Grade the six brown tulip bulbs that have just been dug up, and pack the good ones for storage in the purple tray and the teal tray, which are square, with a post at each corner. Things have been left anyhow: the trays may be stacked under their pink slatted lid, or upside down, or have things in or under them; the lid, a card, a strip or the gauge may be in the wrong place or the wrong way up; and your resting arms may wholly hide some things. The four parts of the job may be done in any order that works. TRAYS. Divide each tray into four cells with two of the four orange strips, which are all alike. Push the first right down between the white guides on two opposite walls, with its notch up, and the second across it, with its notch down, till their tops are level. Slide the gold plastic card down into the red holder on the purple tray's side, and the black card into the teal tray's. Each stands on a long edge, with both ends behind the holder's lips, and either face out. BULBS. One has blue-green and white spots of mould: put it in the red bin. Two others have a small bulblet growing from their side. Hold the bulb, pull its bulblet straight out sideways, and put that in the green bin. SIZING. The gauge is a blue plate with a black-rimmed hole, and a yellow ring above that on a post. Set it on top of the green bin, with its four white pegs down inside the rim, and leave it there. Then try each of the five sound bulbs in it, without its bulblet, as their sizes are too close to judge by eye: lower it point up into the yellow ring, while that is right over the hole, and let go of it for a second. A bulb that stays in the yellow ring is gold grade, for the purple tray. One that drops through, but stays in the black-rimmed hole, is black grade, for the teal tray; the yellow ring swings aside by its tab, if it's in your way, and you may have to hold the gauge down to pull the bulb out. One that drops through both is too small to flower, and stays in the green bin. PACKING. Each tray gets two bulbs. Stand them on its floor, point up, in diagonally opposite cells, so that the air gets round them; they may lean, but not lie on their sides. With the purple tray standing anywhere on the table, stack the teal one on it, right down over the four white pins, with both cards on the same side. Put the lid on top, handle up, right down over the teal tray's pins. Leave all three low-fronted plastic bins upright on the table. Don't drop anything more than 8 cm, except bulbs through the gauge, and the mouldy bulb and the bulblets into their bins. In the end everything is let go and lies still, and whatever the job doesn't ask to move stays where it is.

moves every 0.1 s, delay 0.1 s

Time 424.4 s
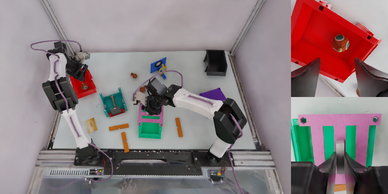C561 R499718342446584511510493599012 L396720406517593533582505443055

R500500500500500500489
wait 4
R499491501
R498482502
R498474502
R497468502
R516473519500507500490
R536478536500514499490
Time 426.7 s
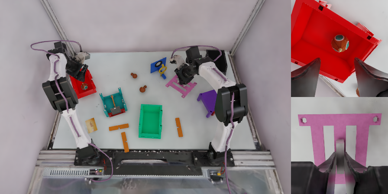C561 R547718394467586540571495570012 L396720406517593533582505443055

R543530562505521501490
R540533556505519501490
R529533543505514501490
R520530535505510501490
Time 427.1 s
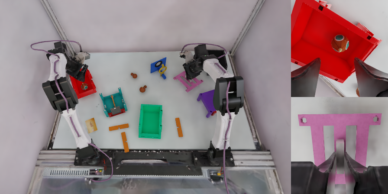C561 R560729409476586545584495554012 L396720406517593533582505443055

R509524525505506501490
R504519519505504501490
R501511515505502500490
R501507511504502500490
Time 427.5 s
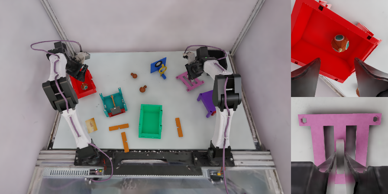C561 R564736415479585548587494549012 L396720406517593533582505443055

R501507507
R501508505
R501508503
R501508503
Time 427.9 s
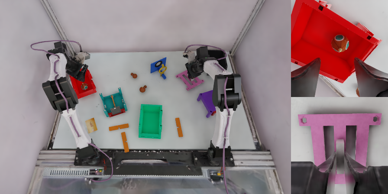C561 R564736416479584551587493548012 L396720406517593533582505443055

R501508502
R501507500
R500505499
hold
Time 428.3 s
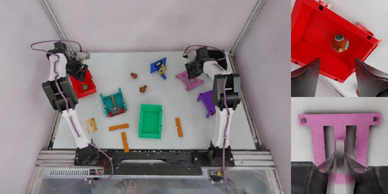C561 R564738417479584551588493547012 L396720406517593533582505443055

hold
hold
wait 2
R500499500500500500523
R500499500500500500523
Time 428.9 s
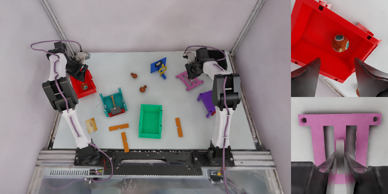C561 R564738417480584551588493547012 L396720406517593533582505443055

R500499500500500500521
hold
hold
hold
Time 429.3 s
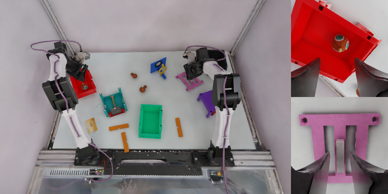C561 R564738417480584551588493547034 L396720406517593533582505443055

hold
R501489498
R501479497
R492468495503500502500
R483457495507500504500
R468452498512500506500
R455452499516499508500
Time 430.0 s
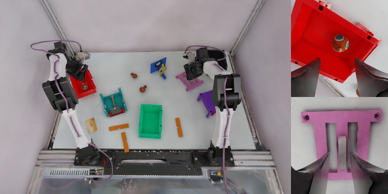C561 R564736415479584550589494546034 L396720406517593533582505443055

R449459502518499509500
R447471504519500510500
R450478507520501510500
R452480510521502510500
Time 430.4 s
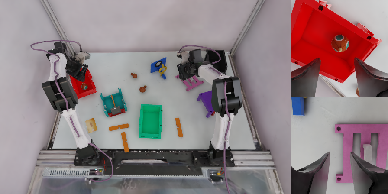C561 R549730412473576559588495547034 L396720406517593533582505443055

R462476513520502509500
R466474514520502508506
R471472515519503508506
R475474513518503507505
